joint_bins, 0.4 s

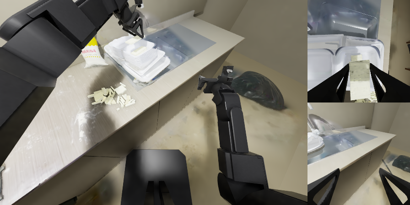R joints -1 9 -5 -106 -10 2 33, 587 -268 82, 96 -1 -26, -1 -100 0, 99. L joints 78 -14 -60 33 76 -26 -74, 784 105 192, 20 -43 -88, -67 -71 20, 51. Torso joints 14. Base. Camera 218 25 461, 50 0 -87, 0 -100 0

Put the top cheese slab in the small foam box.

128 128 128 128 128 128 128 252 128 131 126 119 127 119 136 118 128 128 128 128
